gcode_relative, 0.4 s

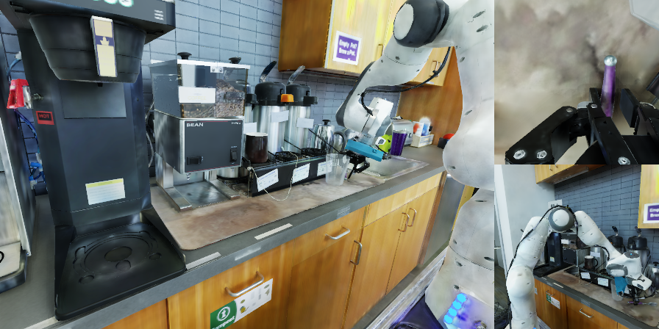R 508 -391 22, 32 -2 -95, 84 46 27, 27. Camera -27 610 350, 75 -60 -28, -62 -78 4

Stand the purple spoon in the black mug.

G91 G1 X-1.0 Y1.3 Z-4.4 A-0.1 B0.1 C0.0 S16.2
